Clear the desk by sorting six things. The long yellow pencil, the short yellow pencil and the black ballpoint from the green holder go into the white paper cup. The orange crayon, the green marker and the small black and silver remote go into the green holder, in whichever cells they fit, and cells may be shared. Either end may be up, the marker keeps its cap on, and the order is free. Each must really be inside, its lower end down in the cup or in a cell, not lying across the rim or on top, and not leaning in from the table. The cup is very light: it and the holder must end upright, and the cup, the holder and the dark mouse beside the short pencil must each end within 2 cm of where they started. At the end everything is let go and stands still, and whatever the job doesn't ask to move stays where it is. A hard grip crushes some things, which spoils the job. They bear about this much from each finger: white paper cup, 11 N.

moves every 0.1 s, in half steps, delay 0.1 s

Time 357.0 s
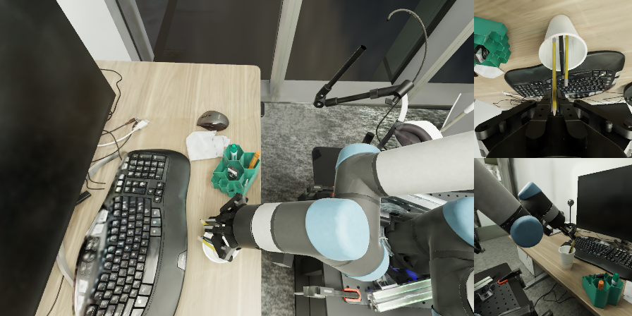C562 R486638282435574518473500404006

R504518499500500497518
R503508500500500497518
R500502500500500500518
R500500500501500502508
hold
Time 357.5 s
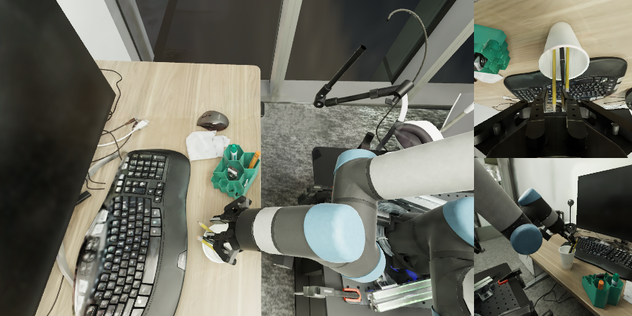C562 R487642282435574518473500404024

hold
hold
hold
R506484498
R512470495
R527438492
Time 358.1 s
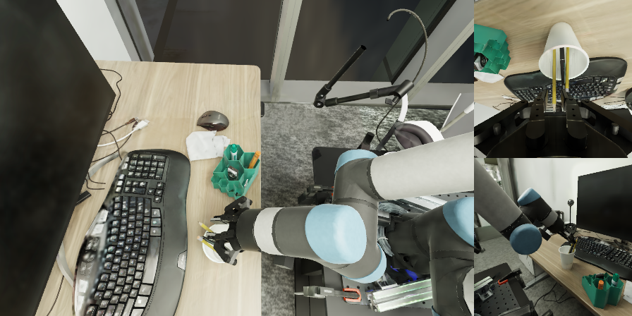C562 R488641282435574518473500404024

R539420490
R548402488
R549404486
R536422490
R526444493
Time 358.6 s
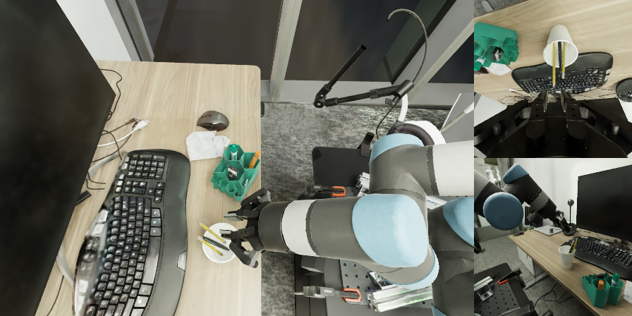C562 R497623279436574518473500404024

R510474496
R504488499
hold
hold
hold
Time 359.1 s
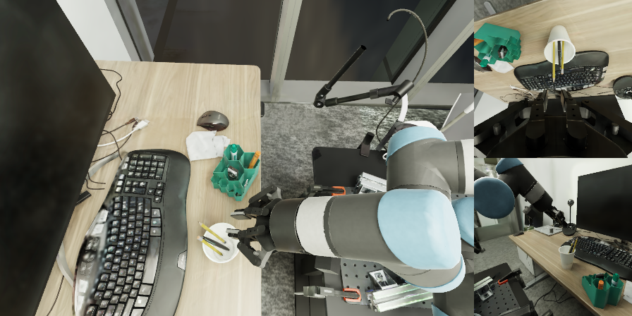C562 R499618278436574518473500404024

hold
hold
hold
hold
hold
